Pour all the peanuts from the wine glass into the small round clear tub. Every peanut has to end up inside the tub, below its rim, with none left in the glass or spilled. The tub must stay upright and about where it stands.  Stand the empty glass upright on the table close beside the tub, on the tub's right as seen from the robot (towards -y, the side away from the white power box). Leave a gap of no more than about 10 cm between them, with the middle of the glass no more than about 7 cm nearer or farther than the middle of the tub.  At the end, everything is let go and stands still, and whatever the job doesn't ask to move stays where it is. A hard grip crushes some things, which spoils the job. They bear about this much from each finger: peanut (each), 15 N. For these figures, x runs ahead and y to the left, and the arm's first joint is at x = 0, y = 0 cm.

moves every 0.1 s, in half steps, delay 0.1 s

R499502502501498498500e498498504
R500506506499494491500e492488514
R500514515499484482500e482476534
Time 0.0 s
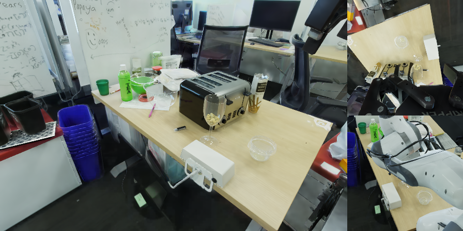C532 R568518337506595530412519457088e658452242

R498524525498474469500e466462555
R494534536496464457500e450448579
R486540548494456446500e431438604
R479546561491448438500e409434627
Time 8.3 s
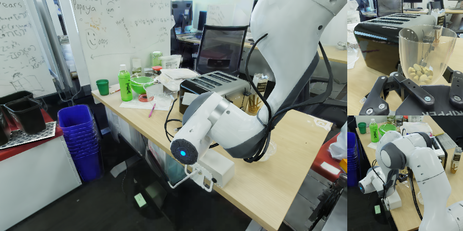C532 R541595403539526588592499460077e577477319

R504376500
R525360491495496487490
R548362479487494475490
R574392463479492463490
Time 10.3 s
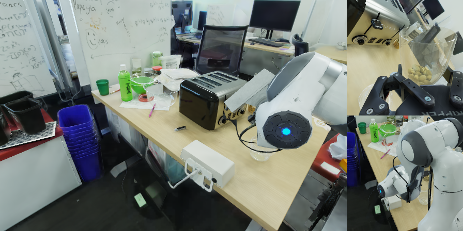C532 R582573386539533586564423500077e607446303

R574514472482488475490
R579522472482488475490
R579530470481486473490
R574530472482488475490
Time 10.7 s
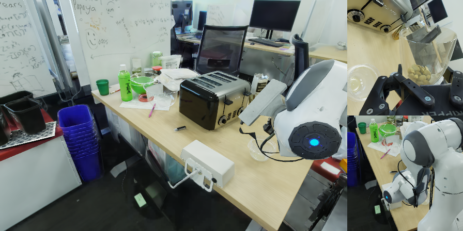C532 R592577383538534586552415511077e609445302

R570538473484490476490
R559540477485490479490
R551544482486492481490
R545542486489494485490
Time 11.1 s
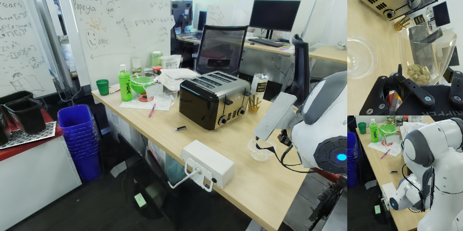C532 R601582379537535586540410520077e609446303

R541538489490496487490
R533528494493498491490
R528524496494498493490
R524520499496500494490
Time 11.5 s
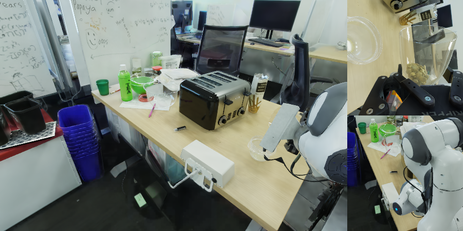C532 R604588377536537586534409525077e606448306

R522518498496500494490
R522518500496500494490
R521518502
R523516503
